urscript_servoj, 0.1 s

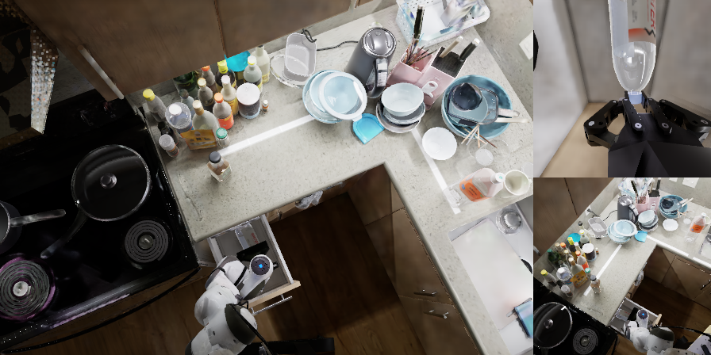R joints 31 97 -19 -83 80 161 115, 444 6 -320, -7 -3 -100, 33 -94 1, 30. Camera 444 6 1464, 23 -2 -97, -7 -100 1
servoj([0.5494, 1.6884, -0.3243, -1.4471, 1.3931, 2.8061, 2.0082])
rq_move(170)

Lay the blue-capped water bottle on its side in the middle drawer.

servoj([0.4907, 1.7540, -0.2868, -1.3645, 1.2880, 2.8316, 2.0813])
rq_move(255)
